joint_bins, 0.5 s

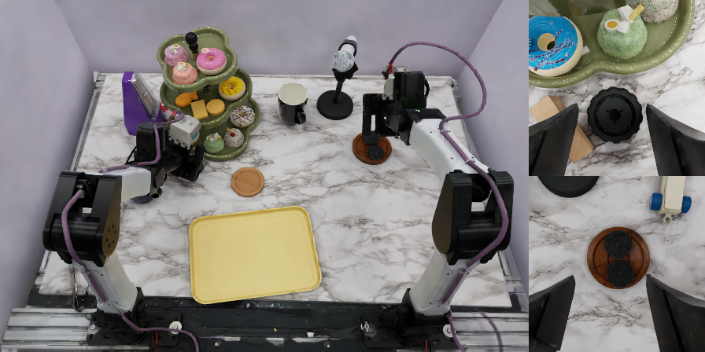R joints 3 103 80 -21 1 0, 477 -276 131, 71 4 -71, 5 -100 0, 75. L joints -5 102 48 17 19 14, 428 219 40, 71 -40 -58, -49 -87 -1, 71. Camera -165 16 955, 51 0 -86, 1 -100 0

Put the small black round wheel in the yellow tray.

128 128 128 128 128 128 222 128 128 128 128 128 128 215
